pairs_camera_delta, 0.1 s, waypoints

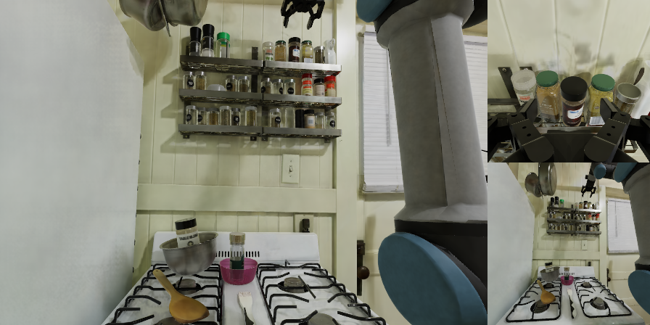R 196 -503 942, -9 47 88, 100 2 10, 77. Camera 294, 2 -100 8

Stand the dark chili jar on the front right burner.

position x=+5 y=-1 z=+9 rotation rx=-1.2 ry=+0.5 rz=+0.2 grip=+1
